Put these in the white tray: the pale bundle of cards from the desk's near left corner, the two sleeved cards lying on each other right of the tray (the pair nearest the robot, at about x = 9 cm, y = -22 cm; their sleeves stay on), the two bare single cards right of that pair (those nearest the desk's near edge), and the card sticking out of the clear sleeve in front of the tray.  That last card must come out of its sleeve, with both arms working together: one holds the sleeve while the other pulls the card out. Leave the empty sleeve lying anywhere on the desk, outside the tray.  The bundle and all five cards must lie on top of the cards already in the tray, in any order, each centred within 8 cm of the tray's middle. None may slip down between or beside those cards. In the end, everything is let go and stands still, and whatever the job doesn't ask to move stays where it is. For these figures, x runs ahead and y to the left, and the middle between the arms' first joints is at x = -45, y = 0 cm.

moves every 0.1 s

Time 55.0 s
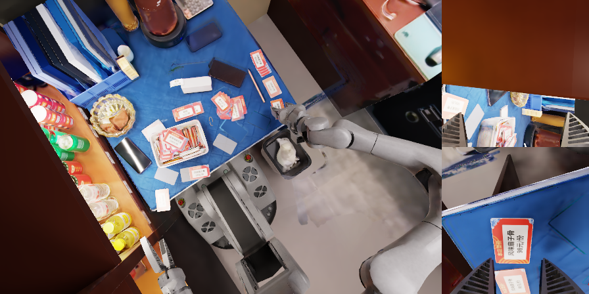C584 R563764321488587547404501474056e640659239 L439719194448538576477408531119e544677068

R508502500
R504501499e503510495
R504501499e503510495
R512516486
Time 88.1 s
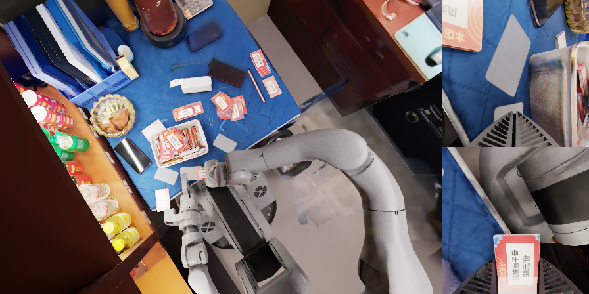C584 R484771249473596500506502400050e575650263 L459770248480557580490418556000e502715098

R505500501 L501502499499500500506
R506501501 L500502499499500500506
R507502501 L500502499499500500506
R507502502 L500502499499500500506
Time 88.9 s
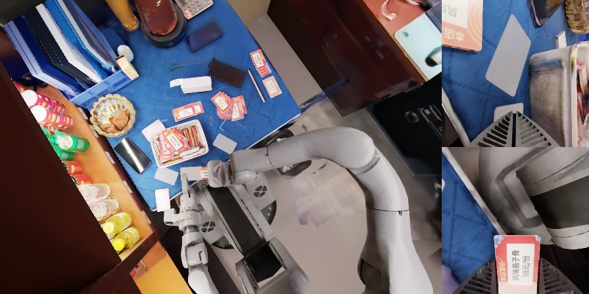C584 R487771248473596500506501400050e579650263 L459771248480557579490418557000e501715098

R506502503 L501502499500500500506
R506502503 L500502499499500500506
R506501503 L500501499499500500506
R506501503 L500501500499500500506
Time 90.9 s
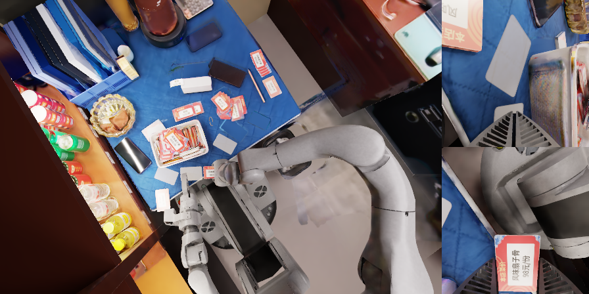C584 R493771249474596500506502400050e584649264 L459771248480557579490418557000e501715098

L501502499499500500506
L501502500500500500506
L501501500500500500506
L501501499499500500506
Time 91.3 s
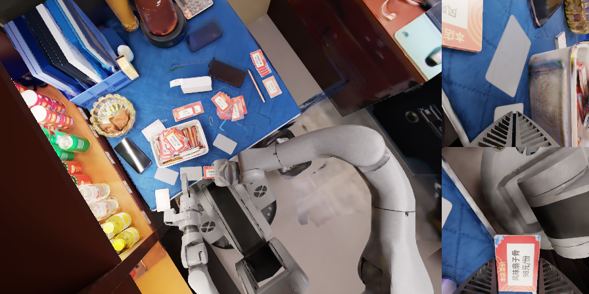C584 R493771249474596500506502400050e584649264 L458771248480557579490418557000e501715098

L501502499499500500506
L501502500500500500506
L501501500500500500506
L501501499499500500506
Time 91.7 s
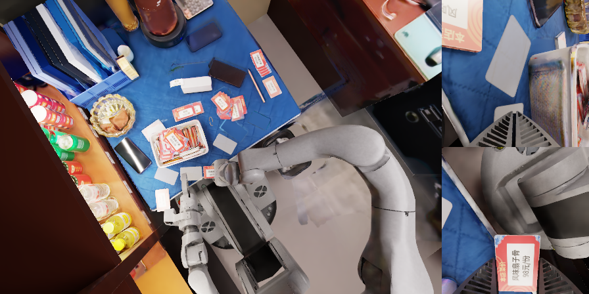C584 R493771250474596500506502400050e584649264 L458771248480557579490418557000e501715098

L501502499499500500506
L501502500500500500506
L501502500500500500506
L501502499499500499506
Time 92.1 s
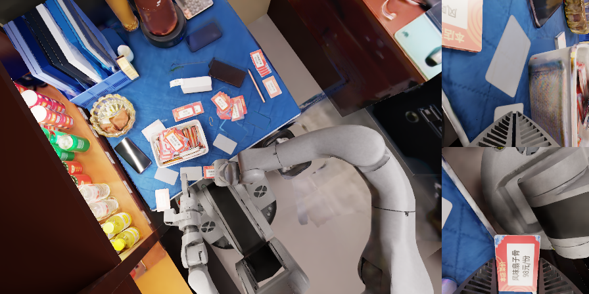C584 R493771250474596500506502400050e584649264 L458771248480557580490418557000e501715098

L501501499499500499506
L501501499499500500506
L501502500500500500506
L501502500500500500506
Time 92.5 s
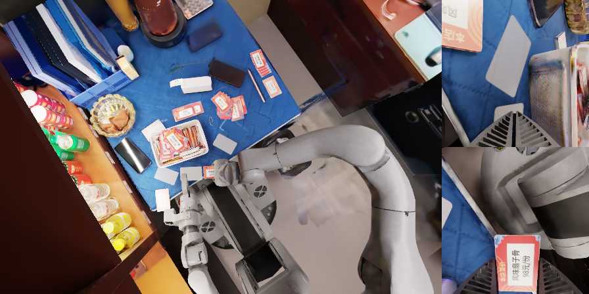C584 R493771250474596500506502400050e584649264 L458771248480557579490418557000e501715098

R500488500 L501498500500500500506
R499477500 L501495499499500500506
R496460503499506502500 L499487498499499500506
R495449505498512504500 L498479498500498500505
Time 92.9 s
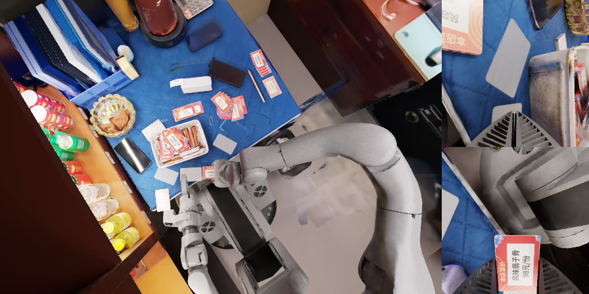C584 R492760249472596500500500400050e585644265 L458768247480559578490419558001e503715098

R486447515497515505500 L485477487501489500505
R476449522497516505500 L473479475501481500505
R463466534497515505500e488499500 L480484461501481499529
R453483540498514505500e475510499 L491487454501484499529
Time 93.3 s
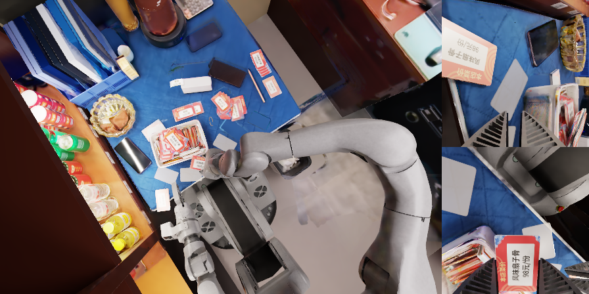C584 R480743260465594503479495402050e585639265 L449762235463559572478419554021e514711093

R456499536496513503500 L504493450501488499515
R454499535496512503500 L513496448501491499500e526471458
R454497534497511503500 L517498446500493499500e521466455
R456498531497511502500 L516498446500493500500
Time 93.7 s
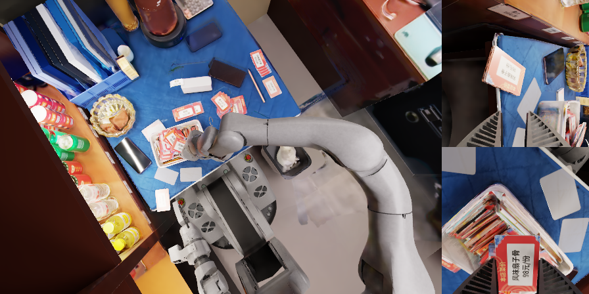C584 R461741276461592506462490408049e572643263 L453760215454558567471419550028e525700079

R467506521497508502500e466517489 L515499451500494500500
R476514512498504501508e475519490 L514500456499494499500
R490524505 L511498467500495499500
R494523501 L507498475500496500500e505479483
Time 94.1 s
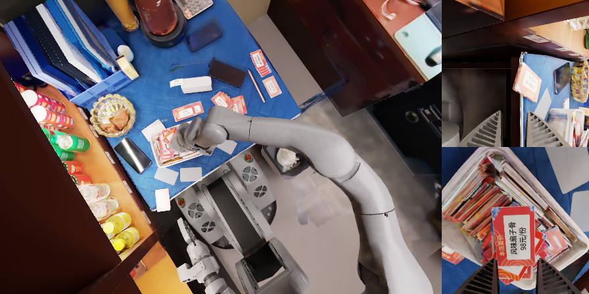C584 R453746281460592506457488410047e562648259 L458760199449559563467419548028e532688068

R500500500500500500508 L500500500500500500500
R500500500 L500500500500500500500
L500497500
R499503500500500500508 L502498499
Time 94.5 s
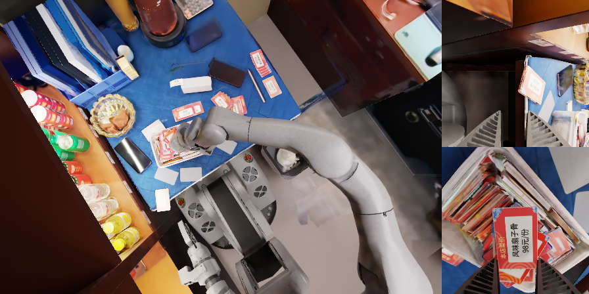C584 R453747282460591507457488410046e562649259 L458761197449559562467420549028e531686067

R500502499 L500497502
R500502499 L500497502
R500502499499500500508 L500497502
R501502499 L500497502
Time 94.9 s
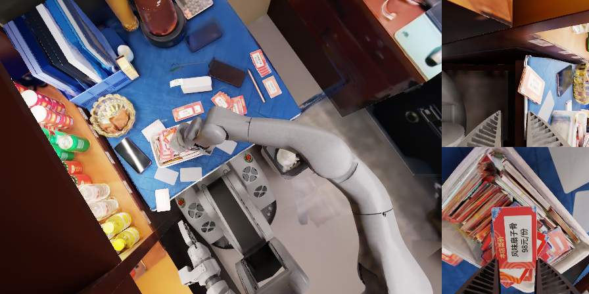C584 R452747282460591506458488410044e561649259 L458761197449559563467419549028e531686067

R501501499 L500497502
R501501499500500499508 L499498501
hold
hold
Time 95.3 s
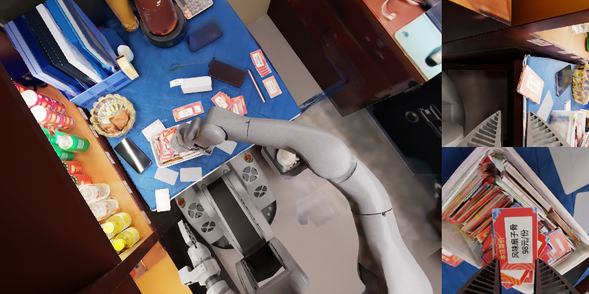C584 R452747282460592507458488410042e561649259 L458760198449559563466419549028e531686067

R500500500500500500508
hold
hold
R500500500500500500508
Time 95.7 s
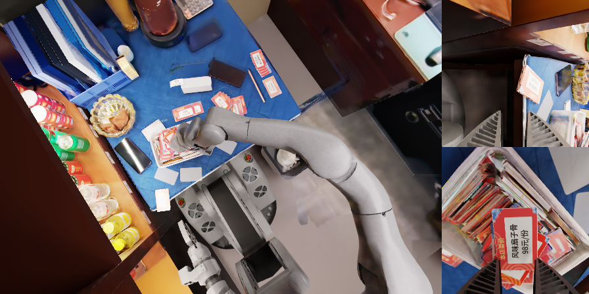C584 R453747282460592507458488410040e561649259 L459760198449559563466419548028e531686067

hold
R499488495
R498475490
R494475483496512499540
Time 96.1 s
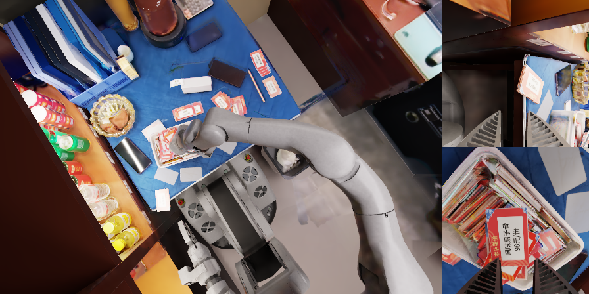C584 R453742278462592506454487412047e561648259 L458760198449559563466419548028e531686067

R493483478492525497540
R492496472490533495540
R492505469489537494524
R492508466488539494514
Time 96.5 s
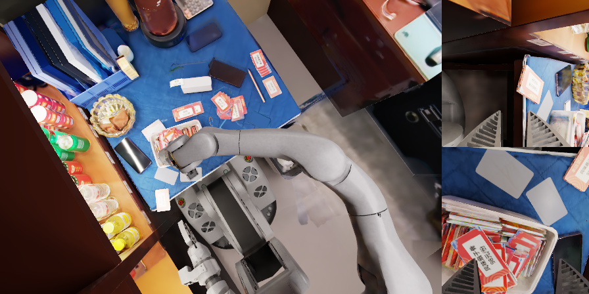C584 R450740267472596508418481447096e556650256 L458760198449559563466419548028e531686067

R492508465487539494505
R492508465487539494500
R492508465488539494500
R493507465488539494500e472502478
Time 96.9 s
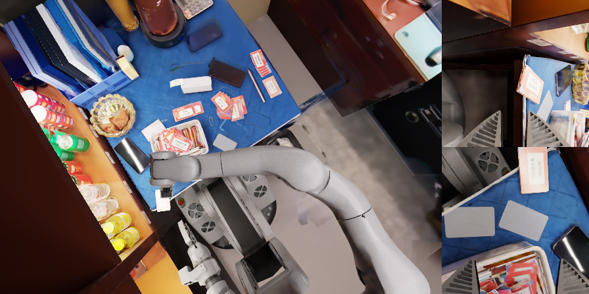C584 R447743254484599502401484503098e546656249 L458760198449559563466419548028e531686067

R493507464487540494500e471499476
R490504470489540494500
R490506469488540494500
R492515465488539499500
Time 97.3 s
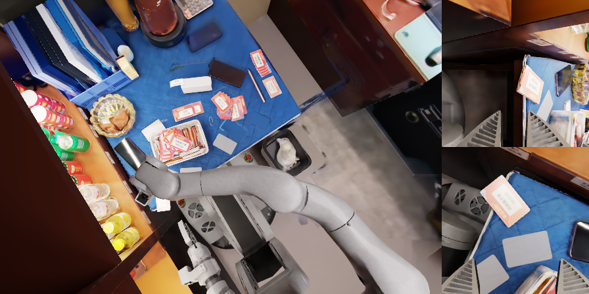C584 R443746241489599491419496558098e535658238 L458760198449559563466419548028e531686067

R493521464491539504500e501519493
R497527467493538506500e511532497
R499528473495536507500
R504528477495527505500
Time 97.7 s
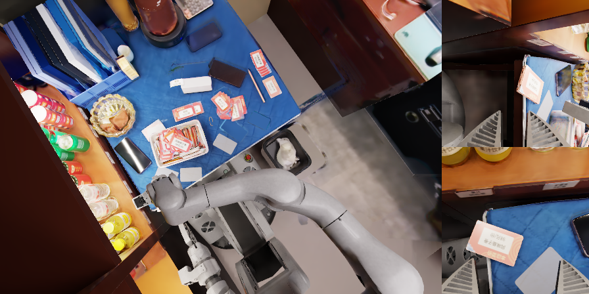C584 R438754230473596492459496591098e537670234 L458760198449559563466419548028e531686067

R509527478495519502500
R501517488497517504500
R497513492498518505500
R499513492499514503500
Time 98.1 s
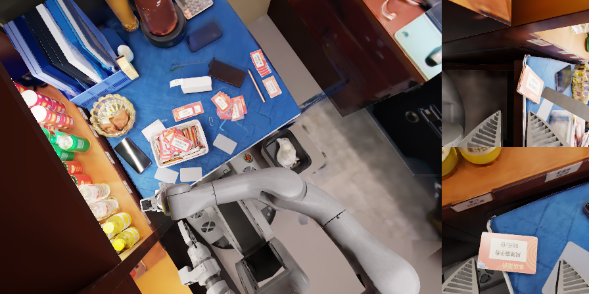C584 R438760225467594495481499598098e540677232 L458760198449559563466419548028e531686067

R500513492499509501500
R499510492499504500500
R499508493e501496505
R498506494e501491510
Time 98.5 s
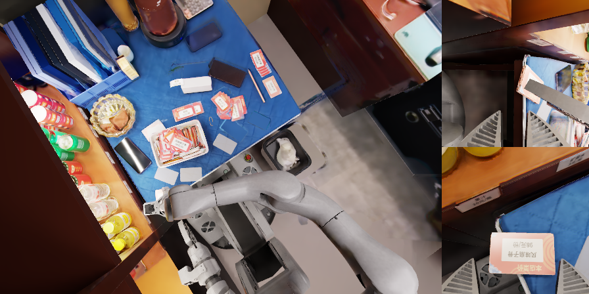C584 R439765220467594494486501599098e541680230 L458760198449559563466419548028e531686067

R493500505
R493501502
R495504498
R496502499e500494506
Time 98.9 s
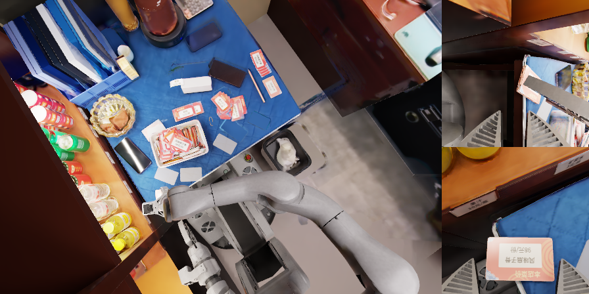C584 R438767219466594495486501599098e540679231 L458760198449559563466419548028e531686067

R498500500e501493507
R495495507
R498497505
R499498503
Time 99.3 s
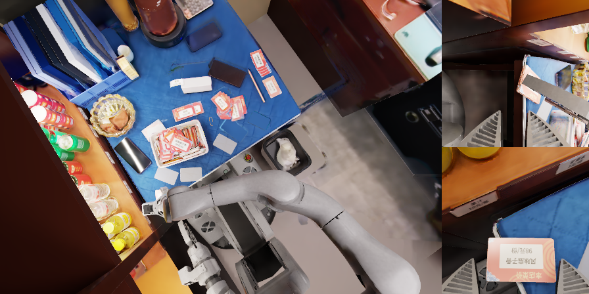C584 R437767220466594495487500599098e540677232 L458760198449559563466419548028e531686067

R499498502
R499498501
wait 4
R498501500
R497502500
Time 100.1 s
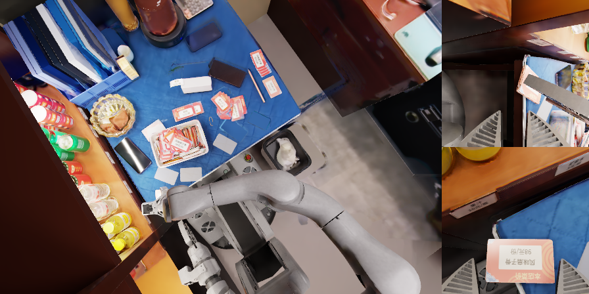C584 R437767220466594495487500599098e540676232 L458760198449559563466419548028e531686067

R496502501
R496502501e498491505
R495503501e498489506
R493498505
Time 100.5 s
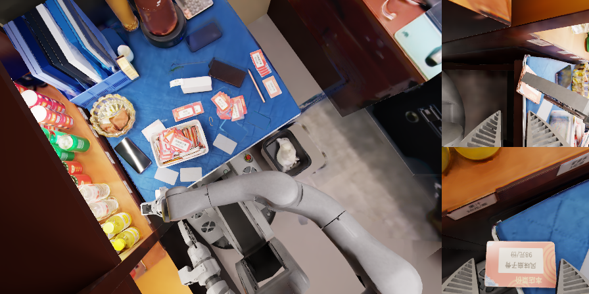C584 R435768220466594495487500599098e539674233 L458760198449559563466419548028e531686067

R495499502
R497503500
R497504501
R498503502e499495503
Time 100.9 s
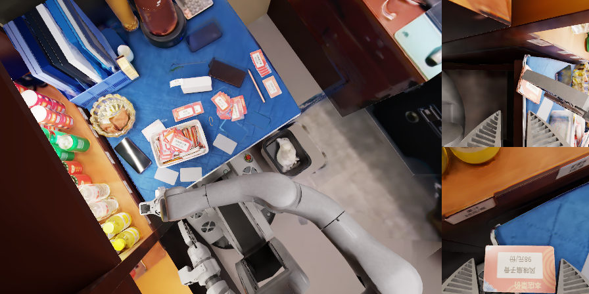C584 R435769220466594495487500599098e538673232 L458760198449559563466419548028e531686067

R499503501e500494505
R497501502
R498501502
R499502501
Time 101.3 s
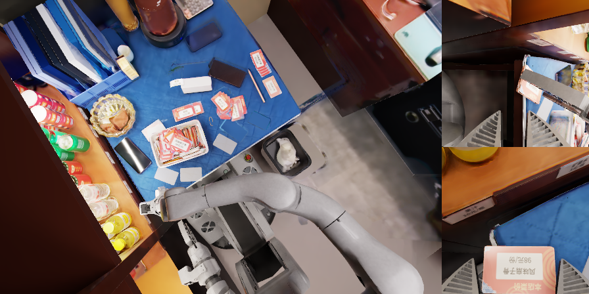C584 R434770220466594495487500599098e537672233 L458760198449559563466419548028e531686067

R499503501
R500503501
R500502501
R500503501e501496504
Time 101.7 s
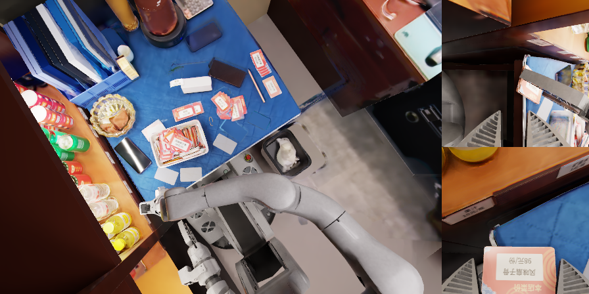C584 R434770220466594495487500599098e537672233 L458760198449559563466419548028e531686067

R500503501e501496504
R497499503
R499501501
R500502501
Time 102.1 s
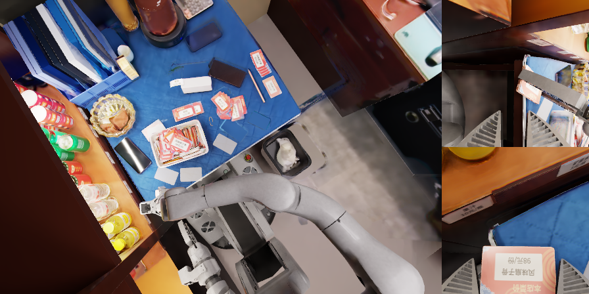C584 R434771220466594495487500599098e537671234 L458760198449559563466419548028e531686067

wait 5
R500501500500500500495
R500501500500500500495
R500501500500500500495
R500500499500500500495
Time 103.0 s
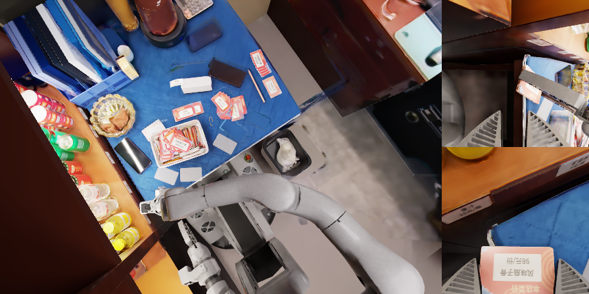C584 R434771220466594496487500599092e537671233 L458760198449559563466419548028e531686067

R501500499500500500495
R501500499500500500495
R501500499500500500495
R500500499500500500495
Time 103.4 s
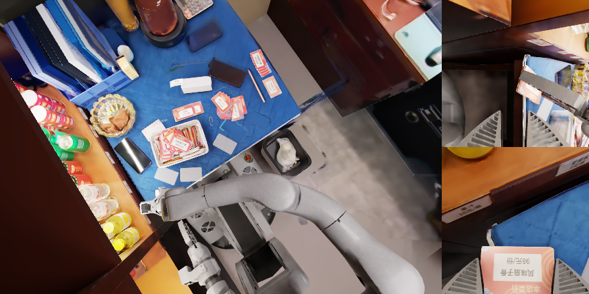C584 R434771221466594496487499599087e537671234 L458760198449559563466419548028e531686067

R500500499499501500495
R500500499499500500495
R500500501500500500508
hold
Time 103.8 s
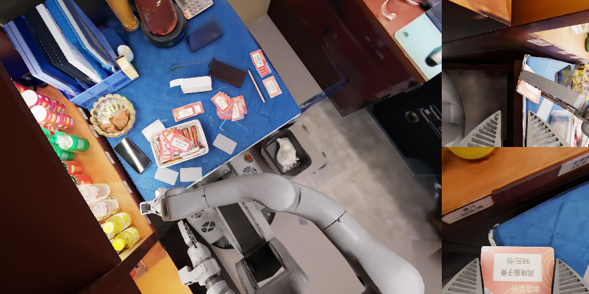C584 R434771220466594495487500599087e537671234 L458760198449559563466419548028e531686067

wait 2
R500499501
R500498501
R500497501
R500496500
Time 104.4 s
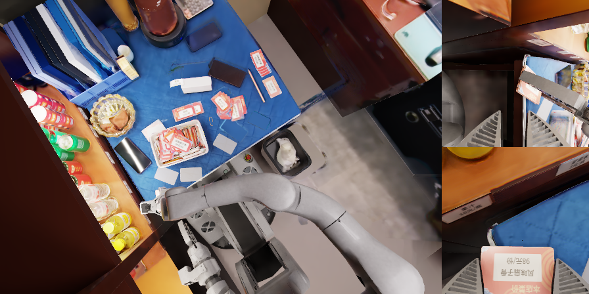C584 R434771220466594496487500599087e538671234 L458760198449559563466419548028e531686067

R500497499
R499498499
R499498500
hold
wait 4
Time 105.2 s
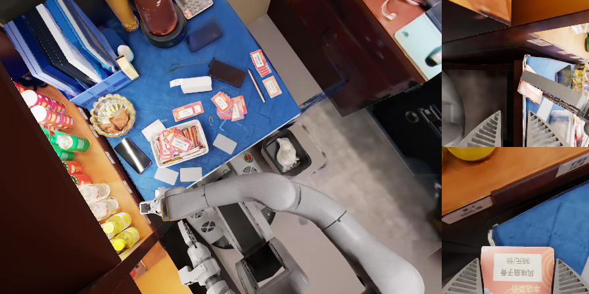C584 R434770220466594496487500599087e538670234 L458760198449559563466419548028e531686067

hold
R501487501
R501475503
R504463518500500502500
R508455531500500504500
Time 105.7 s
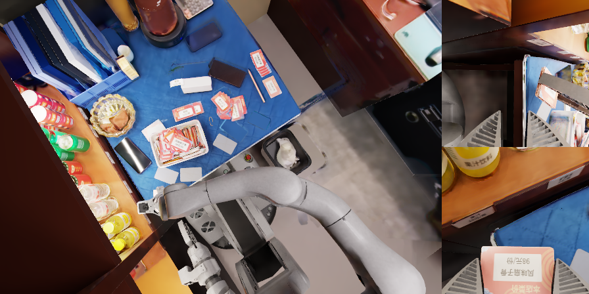C584 R435759223464593494487501599087e540666239 L458760198449559563466419548029e531686067

R511453545500501505500
R513455551499501505500
R515469559499501505500e534474534
R516480567500501505500e535478529
